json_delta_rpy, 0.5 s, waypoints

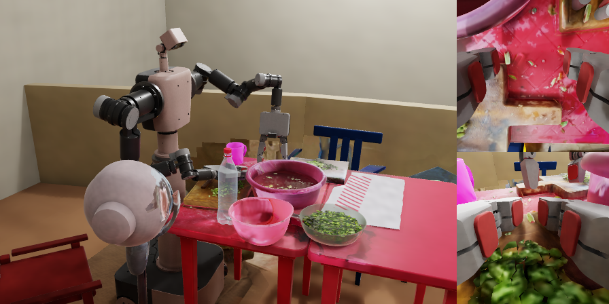R 393 92 45, 36 90 -25, 93 -38 -2, 28. L 486 172 61, 2 -23 -97, -100 2 -3, 106. Camera 957 -1736 844, -32 88 -34, 94 35 0

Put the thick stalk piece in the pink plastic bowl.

{"right": {"position": {"x": 0.8, "y": 0.2, "z": -0.5}, "rotation": {"roll": 0.0, "pitch": -0.5, "yaw": 0.0}, "grip": 0.13}, "left": {"position": {"x": -4.0, "y": -0.3, "z": -0.9}, "rotation": {"roll": -0.1, "pitch": 0.6, "yaw": -0.1}}}
